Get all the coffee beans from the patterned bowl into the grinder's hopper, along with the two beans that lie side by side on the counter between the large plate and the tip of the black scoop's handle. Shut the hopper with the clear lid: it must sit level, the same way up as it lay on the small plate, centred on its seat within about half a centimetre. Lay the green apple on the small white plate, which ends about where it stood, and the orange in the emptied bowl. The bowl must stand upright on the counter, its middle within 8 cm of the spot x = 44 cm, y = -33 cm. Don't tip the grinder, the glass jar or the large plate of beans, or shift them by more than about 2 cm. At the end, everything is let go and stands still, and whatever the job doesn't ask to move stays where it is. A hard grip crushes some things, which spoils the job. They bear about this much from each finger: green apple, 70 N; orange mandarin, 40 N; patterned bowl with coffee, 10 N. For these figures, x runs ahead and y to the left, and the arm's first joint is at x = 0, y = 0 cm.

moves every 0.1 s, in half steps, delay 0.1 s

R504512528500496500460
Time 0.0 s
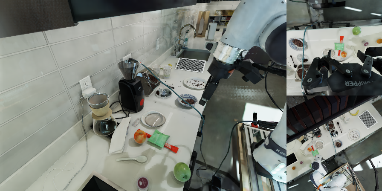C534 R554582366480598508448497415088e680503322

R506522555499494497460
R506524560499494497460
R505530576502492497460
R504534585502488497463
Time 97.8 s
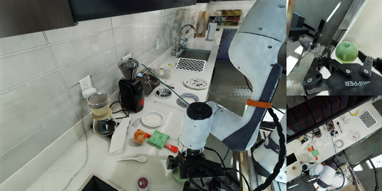C534 R535652331500600502400500497088e603498356

R489510495496504500467
R491510495496504500470
R493508496496502500480
R498504496498502499484
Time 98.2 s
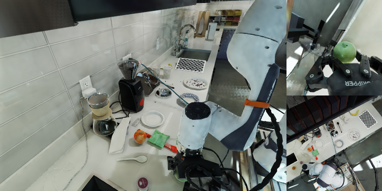C534 R534652331500600501400500498071e603499357

R498504496498502499484
R498504496498500499484
R500504496
R500504496
R500504496
R500504496
R500504496
R500504496
R500504496
R500502496
R500504496
R500504496
R500502496
R500504496
R498472499498502499490
R498440503
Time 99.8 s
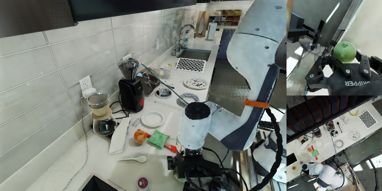C534 R533652331500600501400500499070e603498356

R494400525498504499490
R494378552
R503396563510500499490
R509428585515500498490
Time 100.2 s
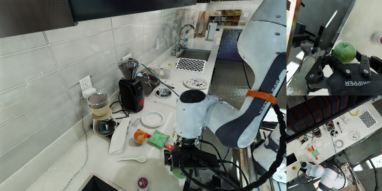C534 R529641331499600493400499503070e610495352

R510460595515502498490
R506478605509504496490
R507490584503504495490
R501494585501504494490
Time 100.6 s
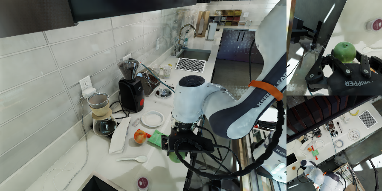C534 R528634341497600499400497505070e617492342

R494494586501504494490
R488496591501504494490
R491498572499504494490
R488500573497506493490
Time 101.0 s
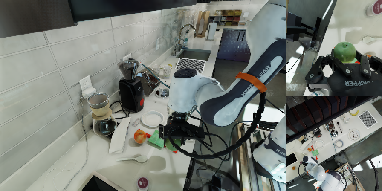C534 R526633354497600501400497509070e617492346

R486502576497508493490
R483500586499508494490
R488500570499508494490
R487498572499508494490
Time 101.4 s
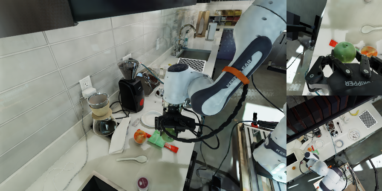C534 R523634367498600501401498513070e615494355

R484498575499508494490
R483496586499510494490
R486496569499508494490
R484496572498508496490
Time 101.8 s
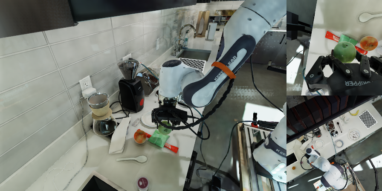C534 R520634379498600500402498517070e613496362

R482494576498508496490
R480492586500508496490
R485492570500506496490
R482494571499506494490
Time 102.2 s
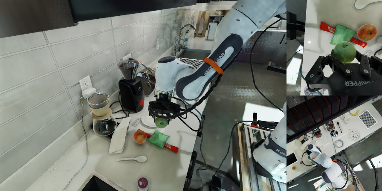C534 R517635390498600500402498522070e611499369

R481494573499508494490
R476492584500508496490
R480490567499506497490
R479494569499506497490
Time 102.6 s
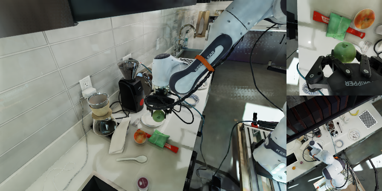C534 R515635402498600500404498526070e609502375

R477496572498506496490
R475496583500506496490
R478494566
R480516551499502497490
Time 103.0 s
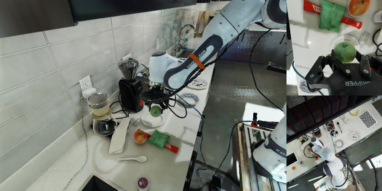C534 R512636414498600500405498531070e607506381

R485534536498502496490
R489542526
R487534520
R487528513
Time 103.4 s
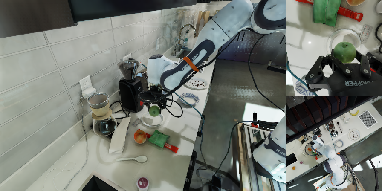C534 R511643419500600499405500533070e604511386

R487518510
R488512509
R487502506
R490498505
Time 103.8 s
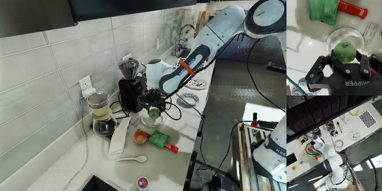C534 R511649420501600498405502533070e602515389

R490498505
R490498505
R490500505
R490502505
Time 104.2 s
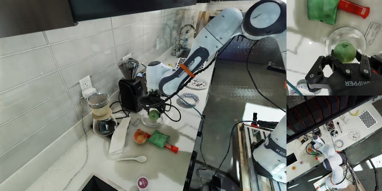C534 R511651420501600498405502533070e601516389

R490496505
R491494504
R491494504
R491494504502502504516
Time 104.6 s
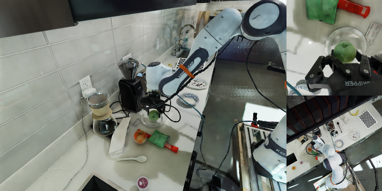C534 R511652420501600499405502533070e600517389

R491494504502502504516
R491494504502500504516
R494494501502500501509
R497492501
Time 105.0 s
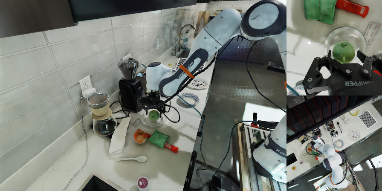C534 R510652421500600499406500533086e600517389

R499494502
R502494501
R504496500
R504496500
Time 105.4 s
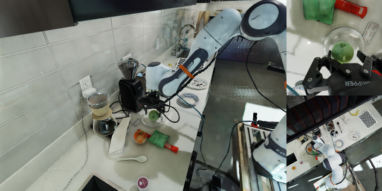C534 R509651421499600500406500533087e600517389

R504496500
R504496500
R504496500
R504496500
R503496499
R503496499
R504496498
R504498498
R504500498
R506500499
R506500499
R504500498
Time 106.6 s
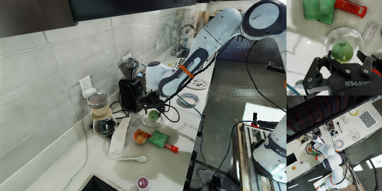C534 R509651421500600500406500533086e600516389

hold
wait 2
R501468498
R501436498
R500390496
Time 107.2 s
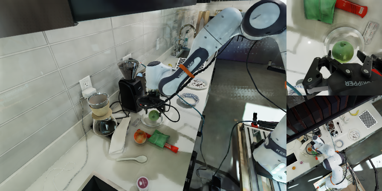C534 R510650421500600500406500533086e600515388

R498358487
R494374456496496502485
R491408431494492501485
R489444411494488501488
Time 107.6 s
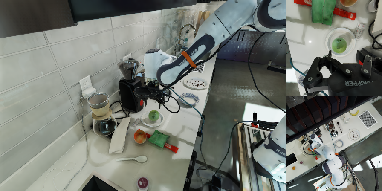C534 R508632420501600503406500535079e604508381

R493476428492490502500
R489494425492490502500
R484500422492492502500
R478502409493492503500
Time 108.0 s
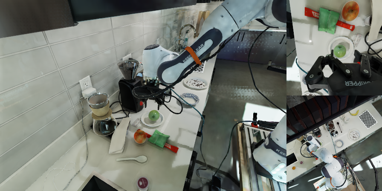C534 R507627409501600502405500530072e605504375

R480500422493494503500
R478498418495496504500
R476496417495496504500
R472498408494494506500
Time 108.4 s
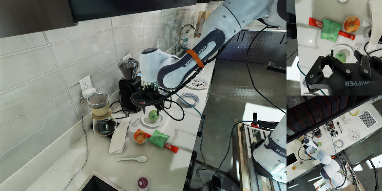C534 R505627397502600502404502527072e604503372

R474498423494496506500
R474498420494496506500
R471498417494496506500
R468498407494496506500
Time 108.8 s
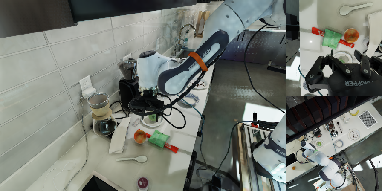C534 R502627386503600502403502523072e603502368

R471498421494496506500
R472498419494496506500
R471498417494496506500
R469498408494496506500
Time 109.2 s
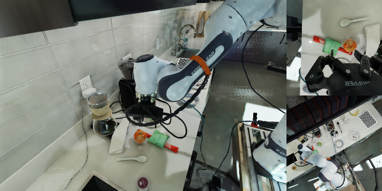C534 R499627374502600502402502520072e601502365

R473498422494496506500
R470500418494496506500
R469500417494496506500
R465500408495494504500
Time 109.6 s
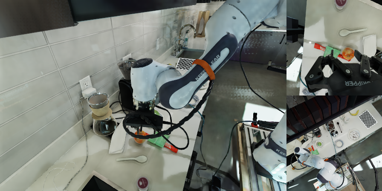C534 R497627363502600502402502518072e599502362

R467500423495494504500
R464500421495494504500
R460500419495494504500
R457502410493494503500
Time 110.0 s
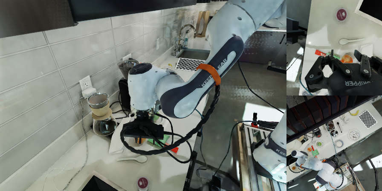C534 R495626350501600502401501515072e598502359

R459504425493494503500
R458508423494494501500
R458510420494494501500
R457510410496494500500
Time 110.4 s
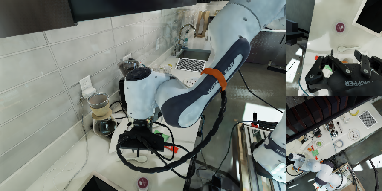C534 R492626338500600502401500512072e596503356

R461510427496494500500
R458510423496494500500
R457510422496494500500
R453512412496494500500
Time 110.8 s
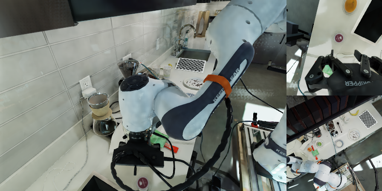C534 R490625326500600502400499509072e592504353

R458512427494494499500
R457512424494494499500
R456514423496494500500
R454514415496494500500
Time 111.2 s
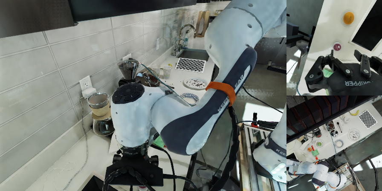C534 R487625315500600501400499506072e588507351

R458514427
R457520424497496498500
R457524429497496498500
R457528429
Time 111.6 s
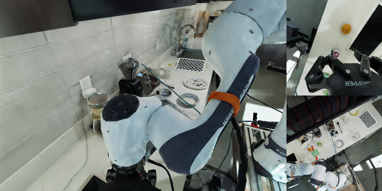C534 R484625303499600501400499503072e584510347

R460528435497496498500
R462526451
R465526462
R467526470496498500500
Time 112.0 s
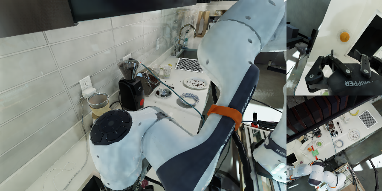C534 R482627294500600501400500501072e580514344

R469526474
R471524475
R472524476
R474522477
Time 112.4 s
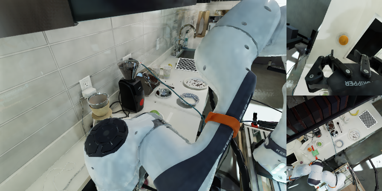C534 R480629291500600501400500500072e578516342

R474522477497498501500
R475522480
R476518485
R477516491
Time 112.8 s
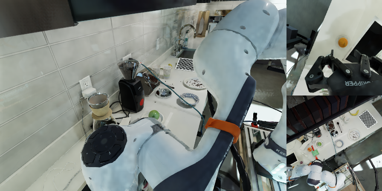C534 R480630288500600501400500499072e577517341

R478514494
R479514496
R479514496
R483514497
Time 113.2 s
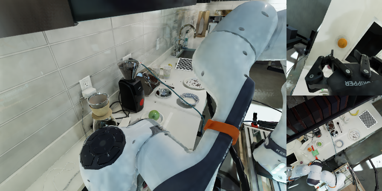C534 R479631288499600501400499499072e576518341

R489512495
R493506496
hold
R501496498
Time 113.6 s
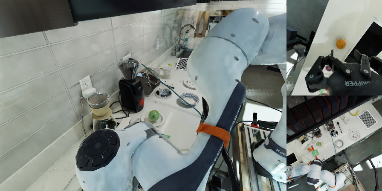C534 R477633287500600500400500499072e574521341

R503494499
R504494500
R506496501
R505496503
R505496503
R505496503
R505496503
R505496503
R505496503
R505498503
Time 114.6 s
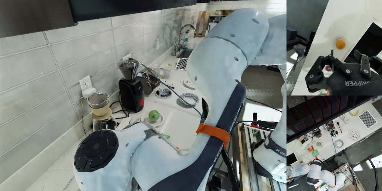C534 R476633287500600500400500499072e574521341

R505498503
R505500503
hold
hold
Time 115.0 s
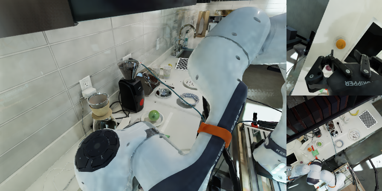C534 R477632287500600500400500499072e574520341

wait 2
R498500496
R498500496
R496526495
R494552494
R494576491
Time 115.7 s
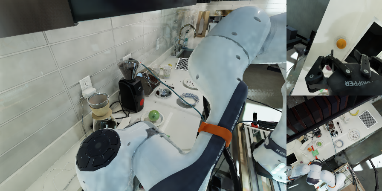C534 R478633287500600500400500499072e574521341

R487592490
R483592490
R481574488
R479560489
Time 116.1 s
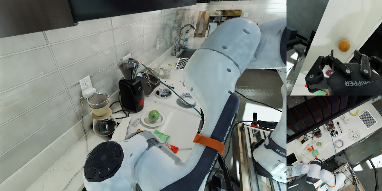C534 R479641287501600500400501498072e572523341

R477550491
R476544490
R476540490
R476540490
